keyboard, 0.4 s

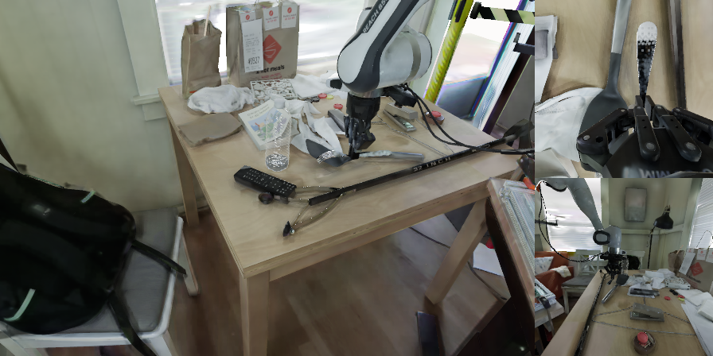R 235 498 717, 3 100 -4, 22 -5 -98, 11. Camera 557, 1 63 77, 100 -2 0

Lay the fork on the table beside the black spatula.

> d2 f31 s6 x11
